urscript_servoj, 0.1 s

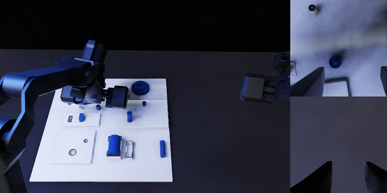R joints -8 67 57 -36 1 1, 332 -301 212, 69 -11 -71, -16 -99 0, 28. L joints -14 106 70 -30 -3 -7, 414 155 60, 41 -5 -91, -12 -99 0, 47. Camera -117 2 705, 65 2 -76, 2 -100 0
servoj([-0.1467, 1.1636, 0.9991, -0.6270, 0.0118, 0.0093]) # right
rq_move(173) # right
servoj([-0.2479, 1.8524, 1.2283, -0.5236, -0.0539, -0.1203]) # left
rq_move(115) # left

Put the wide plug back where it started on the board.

rq_move(171) # right
servoj([-0.1516, 1.7022, 1.0426, -0.5142, -0.0546, -0.1416]) # left
rq_move(116) # left
